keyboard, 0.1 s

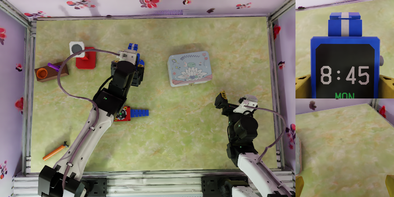R 364 777 83, 19 41 89, 97 4 -22, 93. L -69 722 200, 13 69 71, 98 0 -19, 66. Camera 862, 0 100 9, 100 0 0

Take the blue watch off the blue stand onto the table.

L> r19 w1 i2 l1 x14
